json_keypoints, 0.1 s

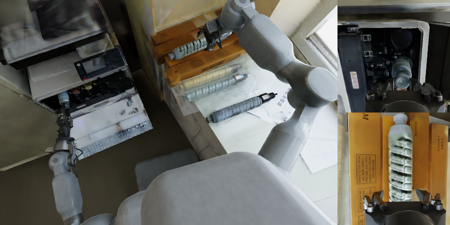R 695 -327 138, 41 10 -91, 88 21 42, 75. L 583 440 14, 100 -9 0, 0 0 100, 34. Camera 113 3 839, 34 -9 -94, -26 -97 0
{"right": {"points": [645.0, -339.1, 246.4, 652.5, -336.9, 117.6, 736.5, -317.1, 158.0]}, "left": {"points": [463.8, 450.8, 14.9, 583.4, 439.6, 41.3, 583.2, 439.4, -12.3]}}

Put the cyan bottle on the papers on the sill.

{"right": {"points": [623.0, -326.1, 264.6, 638.2, -322.5, 136.3, 719.3, -299.4, 182.6]}, "left": {"points": [427.7, 444.1, 15.5, 547.1, 432.5, 25.5, 547.1, 432.4, 5.5]}}
